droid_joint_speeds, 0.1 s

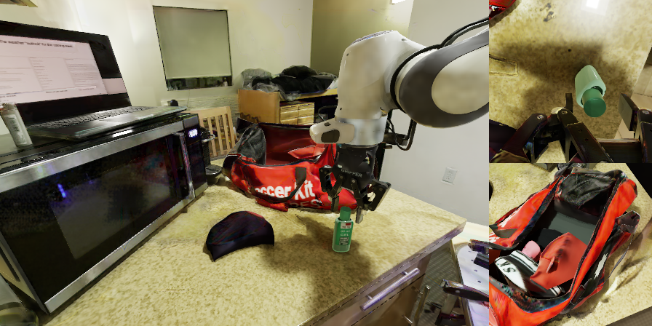R joints -8 -15 29 -147 10 134 -59, 403 155 107, 0 0 -100, -96 28 0, 52. Camera 346 617 406, 54 -76 -37, -83 -56 -5

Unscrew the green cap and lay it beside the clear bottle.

[0.01, -0.01, -0.02, -0.01, 0.03, 0.00, -0.02, 0.86]
